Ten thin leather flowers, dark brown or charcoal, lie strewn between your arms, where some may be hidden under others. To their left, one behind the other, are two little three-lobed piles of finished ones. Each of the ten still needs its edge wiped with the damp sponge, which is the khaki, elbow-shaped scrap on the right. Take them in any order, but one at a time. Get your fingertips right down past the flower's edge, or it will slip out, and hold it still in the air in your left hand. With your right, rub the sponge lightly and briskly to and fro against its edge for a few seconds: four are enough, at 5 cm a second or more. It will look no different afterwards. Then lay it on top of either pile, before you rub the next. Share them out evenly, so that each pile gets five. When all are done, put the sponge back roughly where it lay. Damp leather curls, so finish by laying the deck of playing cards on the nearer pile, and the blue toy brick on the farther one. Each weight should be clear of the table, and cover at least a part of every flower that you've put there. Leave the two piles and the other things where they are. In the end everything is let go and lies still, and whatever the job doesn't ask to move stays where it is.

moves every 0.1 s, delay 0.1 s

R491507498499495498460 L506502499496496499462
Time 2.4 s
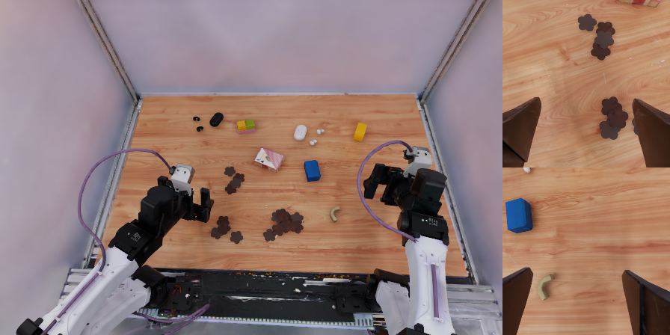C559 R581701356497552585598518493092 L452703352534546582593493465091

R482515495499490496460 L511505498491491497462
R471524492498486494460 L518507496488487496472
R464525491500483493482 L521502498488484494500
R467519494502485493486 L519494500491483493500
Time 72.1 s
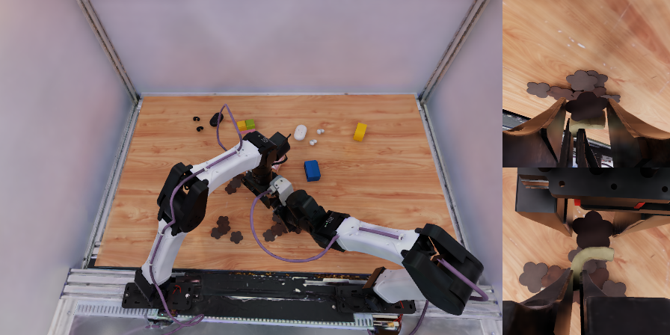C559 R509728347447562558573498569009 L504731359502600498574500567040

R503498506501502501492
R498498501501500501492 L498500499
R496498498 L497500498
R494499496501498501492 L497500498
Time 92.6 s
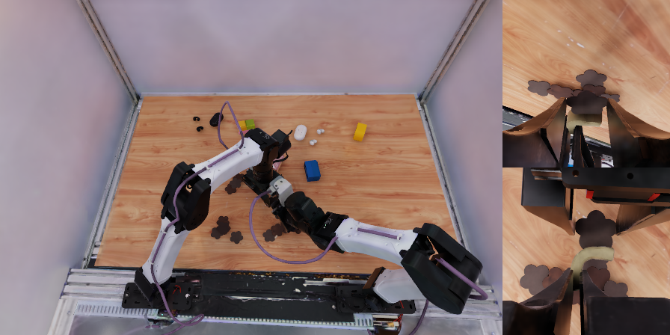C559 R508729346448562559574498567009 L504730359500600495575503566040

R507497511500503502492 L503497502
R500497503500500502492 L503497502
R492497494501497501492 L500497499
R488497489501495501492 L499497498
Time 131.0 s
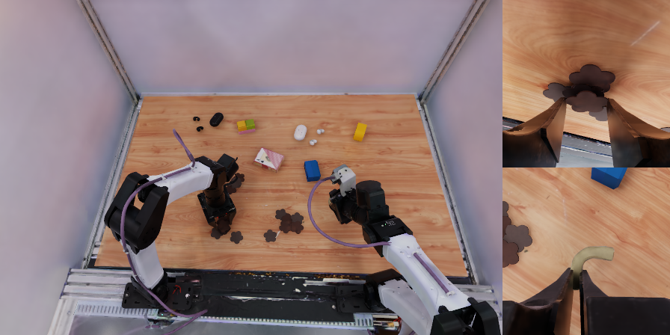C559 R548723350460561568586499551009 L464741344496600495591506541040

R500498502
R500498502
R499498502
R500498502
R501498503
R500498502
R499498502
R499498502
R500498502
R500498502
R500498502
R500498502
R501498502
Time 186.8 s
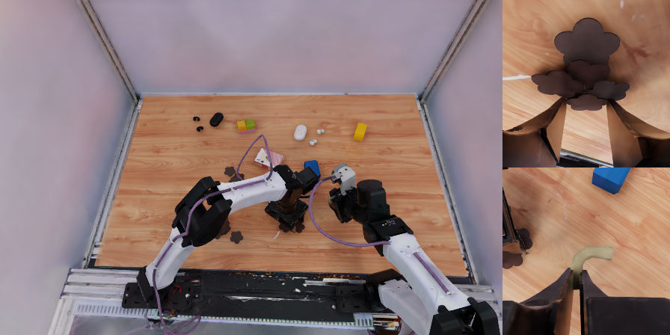C559 R548722351458560568585499553009 L522743343503600503563496577040

L496501497499500502489
L496501497499500502489
L496489497
L496477497
L495467499
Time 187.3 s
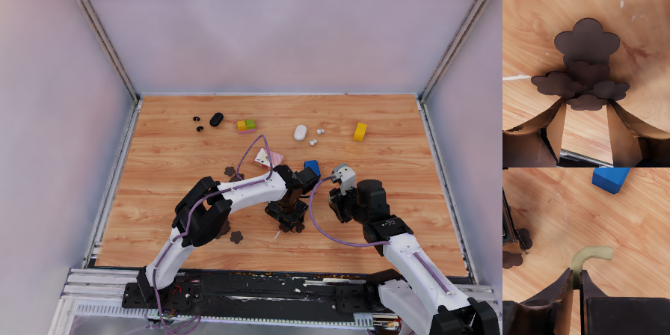C559 R548722351458560568585499553009 L522743343502600502563497577040

L496457501499501501490
R491502498500498500492 L493456515501503497490
R483503496500497500492 L486458528502504495490
R480504495500497500492 L481464531502505494490
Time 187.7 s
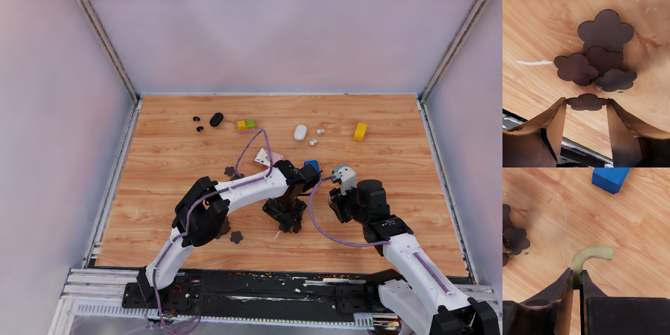C559 R548722351458560568585499553009 L518739341496600498564504576040

R471505494500496501492 L477465539503504493490
R467506494501498501492 L478465542504505491490
R463508493501498501492 L479464540505507490490
R460509493501499501492 L481464538505508489490
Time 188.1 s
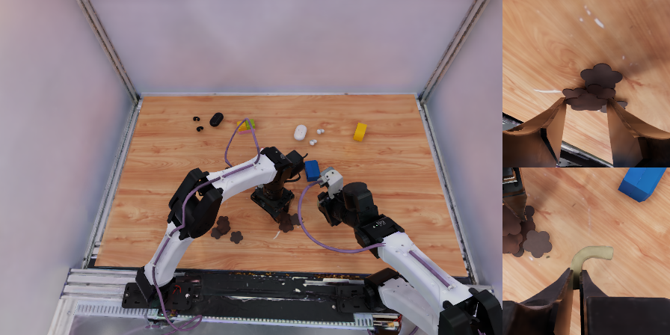C559 R538723348453561564581499559009 L508738350494600495565508575040

R461509494501500501492 L482464537506508489490
R463509495501501501492 L486464533506508489490
R463506498502501501492 L494464525507507490490
R464502501503501502492 L502464518507505490490
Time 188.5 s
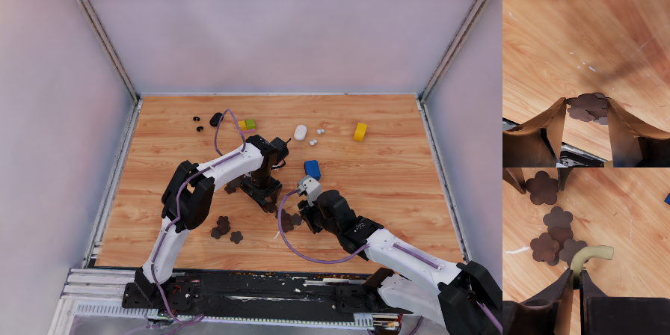C559 R525727344450563560577499564009 L500738358496600493569508572040

R465497504504501503492 L509464514508504490490
R469495505504502504492 L511464513508503490490
R479493506504502504492 L511465513508502491490
R483494508504502504492 L511465514508501491490
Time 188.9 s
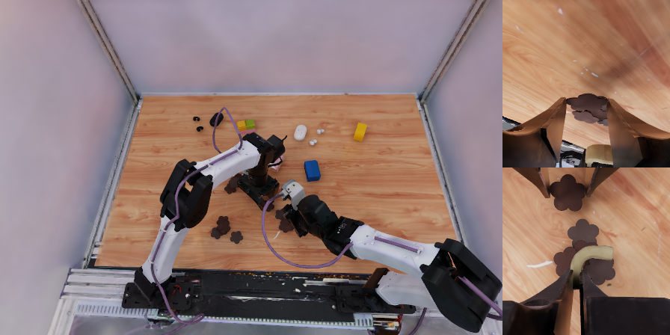C559 R516729343449563559575499566009 L499738359496600492571508570040

R486494510504501503492 L510467513508500491490
R485496510503500502492 L506473509506500493490
R485496508503499502492 L502484505504500496490
R486495507503499502492 L501497504
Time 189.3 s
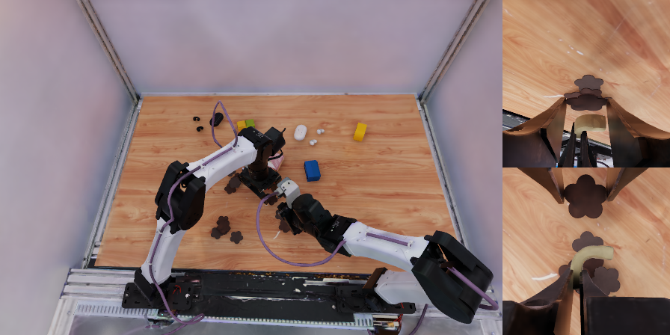C559 R512729345449562560576499565009 L502729362504600498572498569040

R486496506502498502492 L500506502
R486496506502498502492 L500508501
R487496505502498502492 L500508501
R490497502502498502492 L500507501
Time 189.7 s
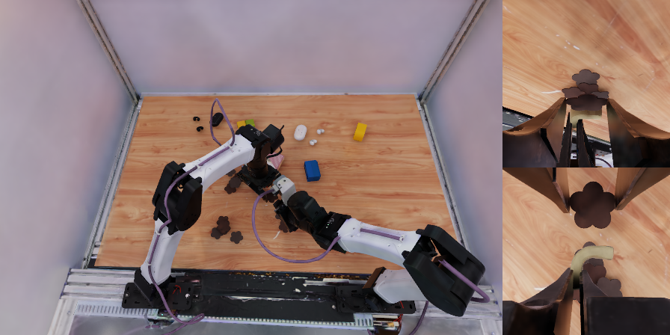C559 R509729347449562560575499566009 L502727362505600500572497569040

R492497501502498502492 L500507501
R493497500502498502492 L500507500
R493497499 L500507500
R494497499 L499507500
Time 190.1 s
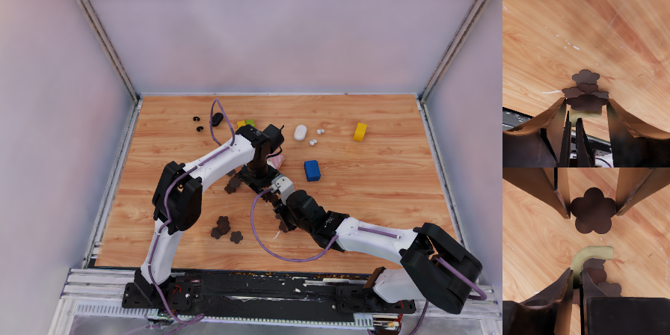C559 R509729348448561560575499566009 L502727362505600500572497569040

R494497499 L499506499
R495498499 L499504500
R497499500
hold
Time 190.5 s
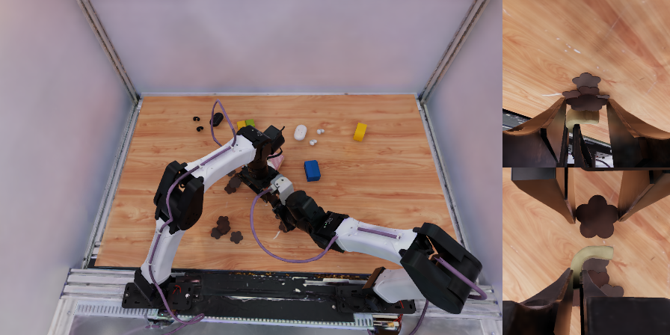C559 R507728347447560560575500567009 L502729362504600499572498569040

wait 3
R502501500 L504501494500501501490
R503501501 L508502489499503501490
R498501496500499499492 L509502488499503501490
R494501491500497499492 L508502489499503500490
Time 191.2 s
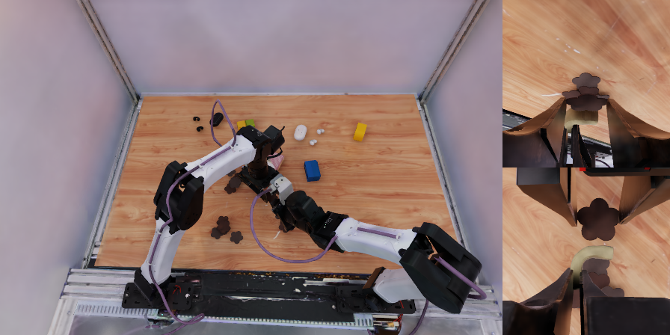C559 R507728348447559560574499567009 L502729362504600499572498569040

R503501501500501499492 L508501490
R514501513499506500492 L507499493
R512501512499506500492 L505499493
R505501503499502500492 L505499493
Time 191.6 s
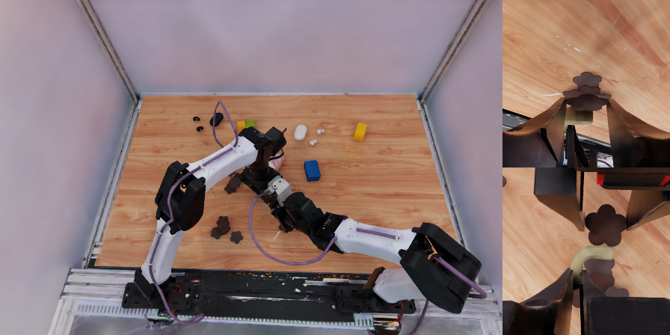C559 R507728347446559560574499567009 L502729361504600498573498568040

R493501491500497499492 L505499493
R487501485500494500492 L504500494
R500501498500500500492 L503500496
R513501512499506500492 L502499497
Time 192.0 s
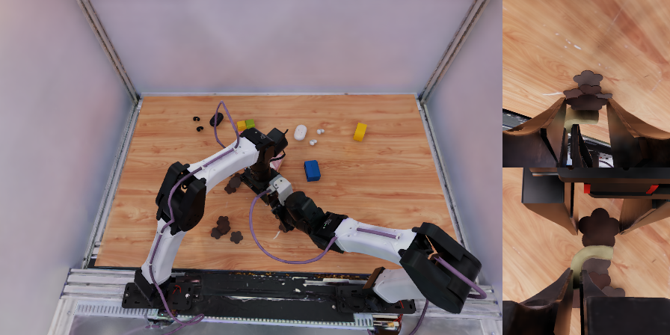C559 R507728347446559560574499567009 L503729360503600499574499567040

R511501510499505500492 L502499497
R504501503499502500492 L502499497
R495501493500498499492 L500499495
R491501488500496499492 L499499494
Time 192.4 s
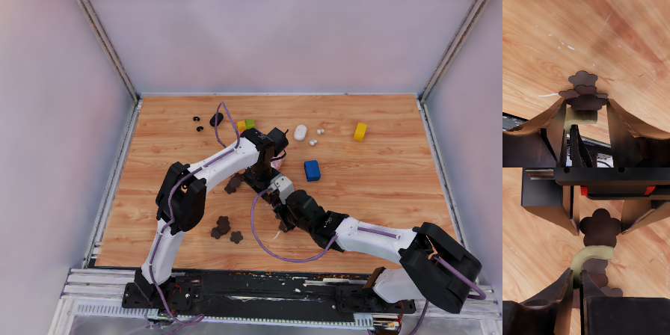C559 R508728348447559560575499566009 L504729361505600500574496567040

R501501499500500500492 L499499495
R513500512500506500492 L501499497
R510500511500505501492 L503498500
R503500503500501500492 L503498500
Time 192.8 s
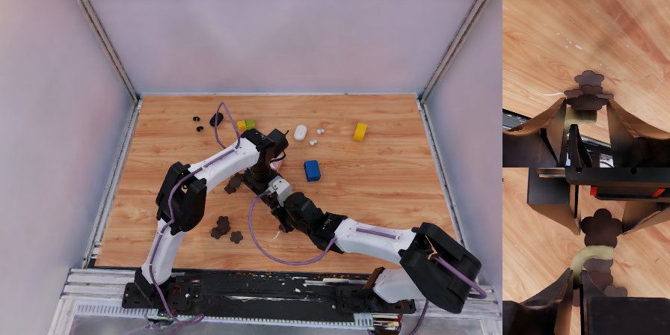C559 R507728347447560560574499567009 L504730361504600500574498567040

R495500495500498500492 L500498498
R490499490500496500492 L500498497
R501500501500501500492 L500498497
R512500513500506500492 L501498499
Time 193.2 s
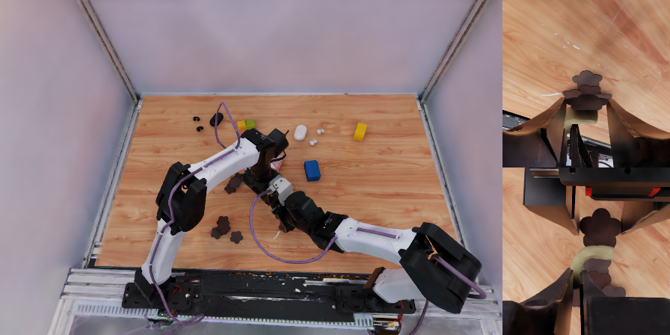C559 R507728347447560560574499567009 L503730360503600499574499567040

R510499511500505500492 L503498501
R502499503500501500492 L503498501
R495499495500498500492 L501498498
R491499490500496500492 L500498498
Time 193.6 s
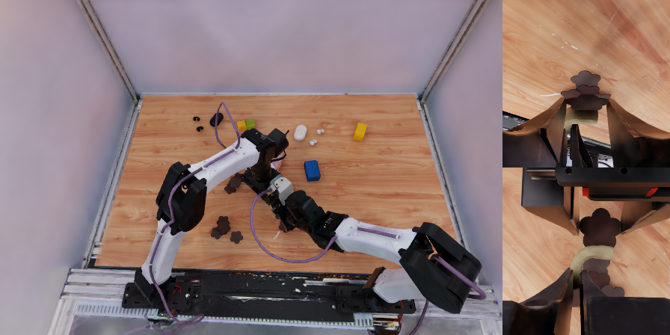C559 R507728347447560560574500567009 L504730361504600500574498567040

R502499502500501500492 L500498498
R512499513500506500492 L501498500
R509499511500505500492 L503498501
R502499503500501500492 L503499501
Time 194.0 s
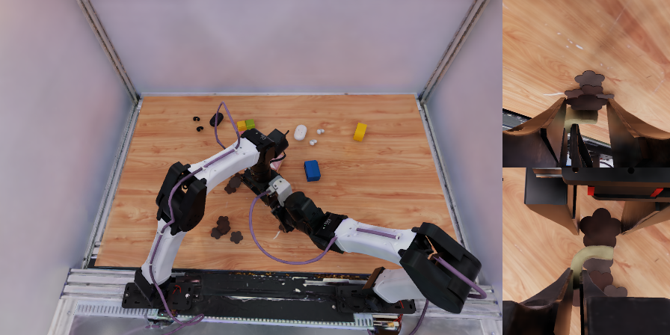C559 R507728347446560559574500567009 L504730360503600499574498567040

R495499495501498500492 L501498499
R491499490501496500492 L500499498
R502499502501501500492 L500498498
R513499514500506500492 L501499500
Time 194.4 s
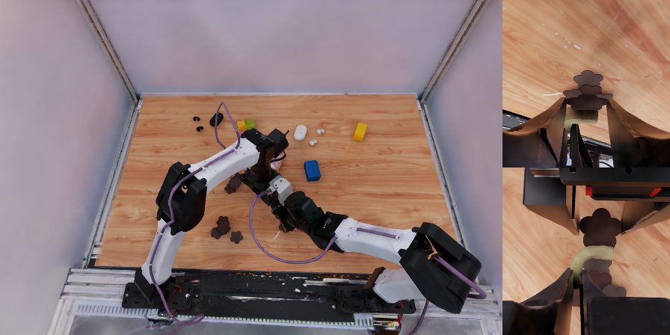C559 R507728347446560559574499568009 L503730360503600499574499567040

R510499511500505501492 L503499502
R502499503500501500492 L503499502
R495499495501498500492 L500499498
R490499490501496500492 L499499498
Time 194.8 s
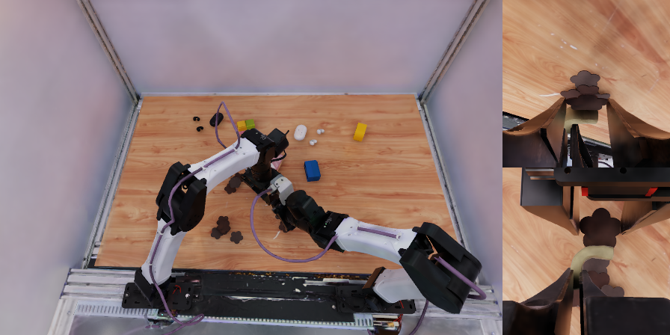C559 R508728347447560559574500567008 L504730361504600500574497567040

R501499502501501500492 L499499498
R513499514500506500492
R509499511500505501492 L503499502
R502499503500501501492 L502499502
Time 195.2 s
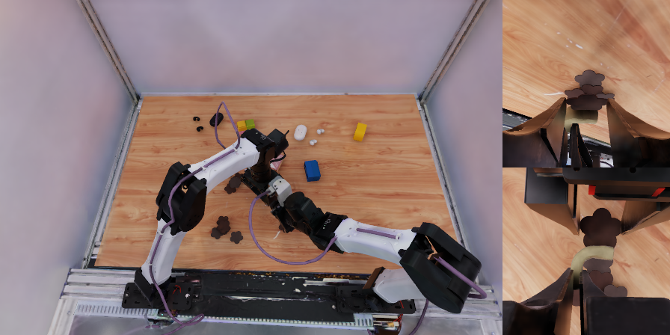C559 R507728347447560559574499567008 L503730360503600499574498567040

R494499495501498500492
R490499490501496500492 L499499498
R501499502501501500492 L499499498
R513499514501506501492
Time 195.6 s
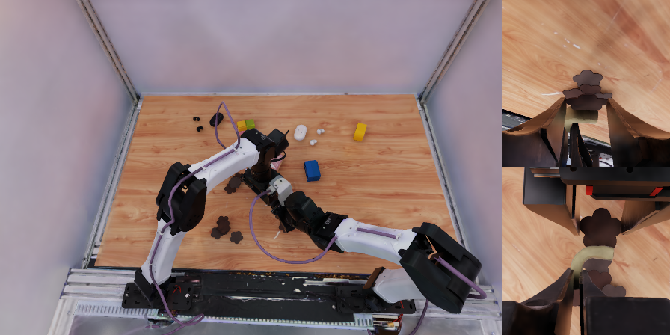C559 R507728346447560559573499568008 L503730360503600498574499567040

R509498511500505501492 L502499502
R502498504500502501492 L502499502
R495499495501498500492
R490498491501496500492 L499499498
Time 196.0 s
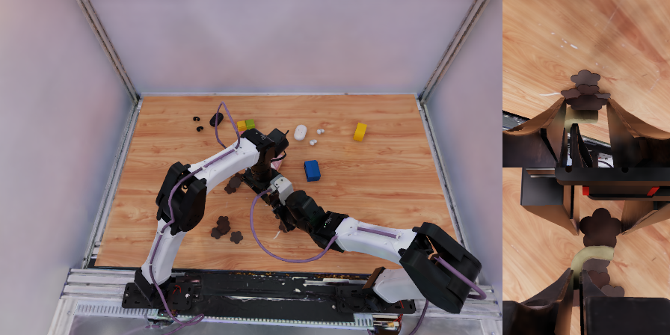C559 R508728347447560559574500567008 L504730361504600499574497567040

R498499498501499500492
R504498505501502501492
R509498511500505501492 L502499502
R511498513500506501492 L502499503
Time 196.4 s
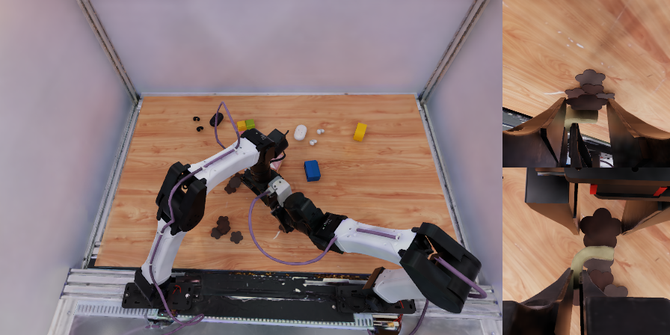C559 R507728346447560559573499568008 L503730360503600498574499567040

R512498514500506501492 L502499502
R507498509501504501492
R503498505501502501492 L498499499
R500498501501501500492 L497499498
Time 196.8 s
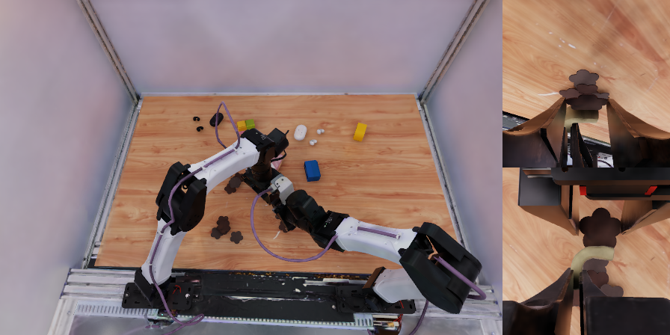C559 R508728348447561559574500567008 L504730361505600500574497567040

R498498499501500500492 L497499498
R498498499 L497500498
L498499498
R500498502
R501498503
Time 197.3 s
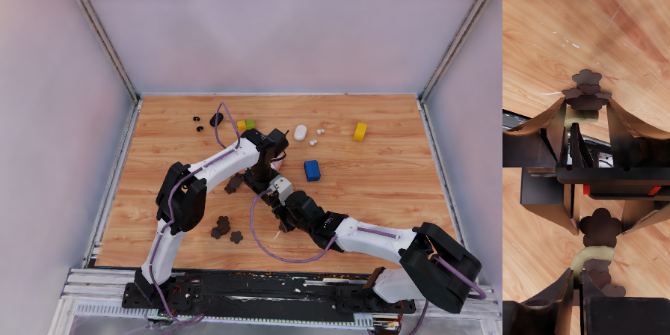C559 R507728347446561559574500568008 L504730360504600499574498567040

R502498503
R502498503
R502498504
R502498503
R501498503
R501498503
R500498502
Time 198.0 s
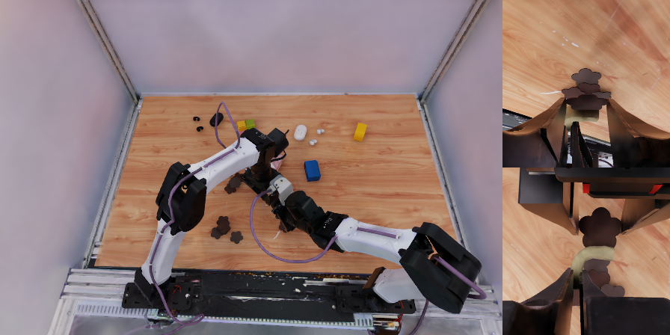C559 R508728347447561560574499567008 L504729360504600499574498567040

R500498502
R500498501
R500498502
R499498501
R499498501
hold
R500498501
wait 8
R510497502501501501492 L487501501500503501490
R521495503501503501492 L474502503499506502490
R532494502500504501492 L461503497499508502490
R542497502500505500492 L449507492498509503490
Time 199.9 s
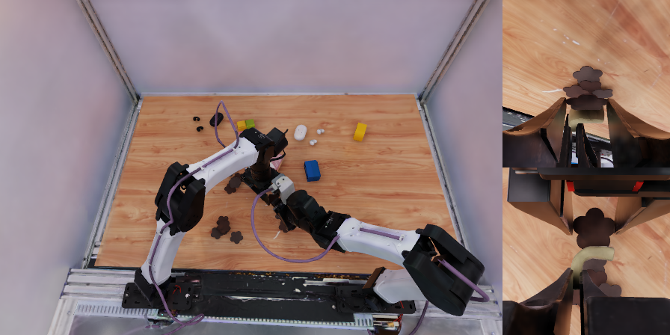C559 R509725349448558562576499565009 L503728359505600497576498565040

R546509494497503497492 L444509492500509504490
R547522485492500494492 L445507500504508503490
R546528481490498492492 L448508503506508502490
R545528479489497493492 L450510503507508502490
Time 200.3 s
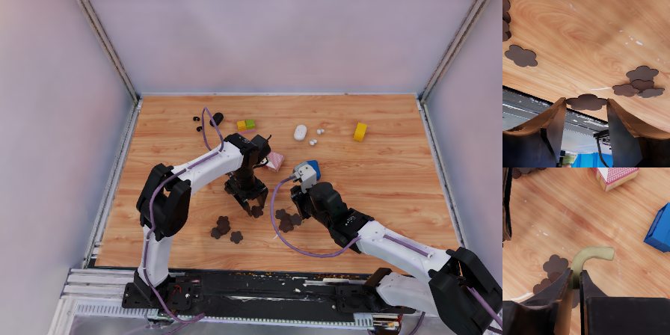C559 R522717355453550573583498555009 L489728349502599488582505557040

R531529477488495494492 L463511509508506502490
R530530476488495494492 L462513509508506502490
R529531476487494495492 L461515508509506502490
R531530476487495495492 L456518504508506503490
